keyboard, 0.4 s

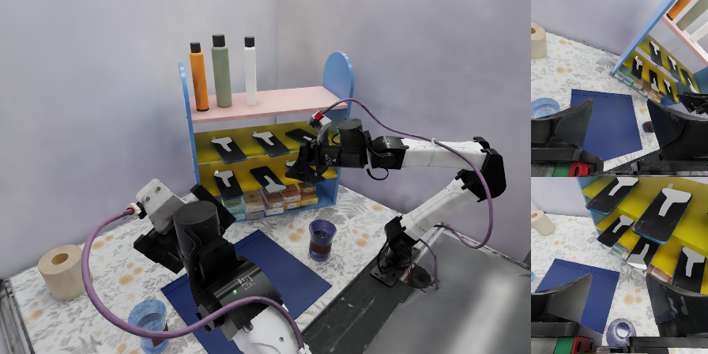R 89 461 776, -82 24 52, 55 7 83, 86. L -143 405 463, -46 15 88, 72 -52 46, 86. Camera 750, 0 54 84, 100 0 0

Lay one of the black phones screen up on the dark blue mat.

R> a24 r23 w34 i2 e16 l3
